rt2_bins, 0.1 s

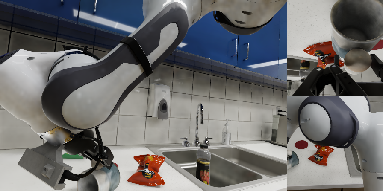R 481 356 105, 46 -58 -67, 78 62 0, 56. Camera 31 434 291, 92 -40 6, -40 -91 9

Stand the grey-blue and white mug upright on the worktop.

0 128 128 128 128 128 128 102
